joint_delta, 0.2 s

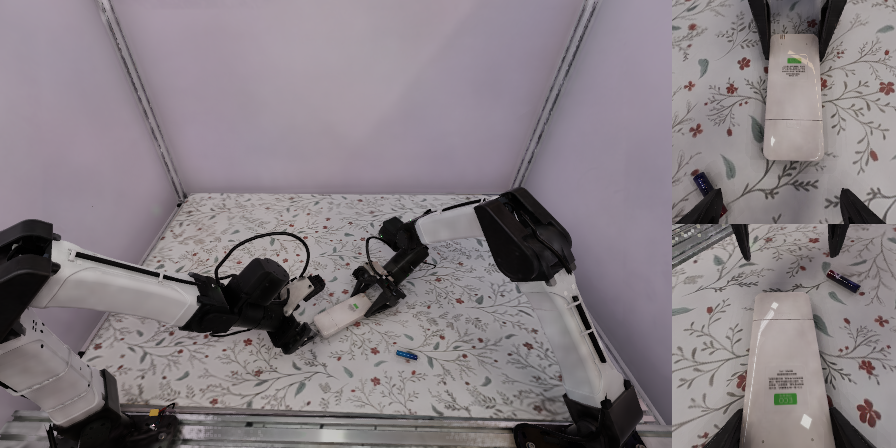R joints 33 137 92 -44 -56 -88, 286 -43 15, -43 70 -56, 85 53 1, 55. L joints -55 91 39 2 0 0, 214 87 51, 38 -53 -76, -83 -56 -2, 79. Camera -175 -5 653, 76 3 -65, 3 -100 -2

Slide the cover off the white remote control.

R499505507482506497476 L498511514533521510499
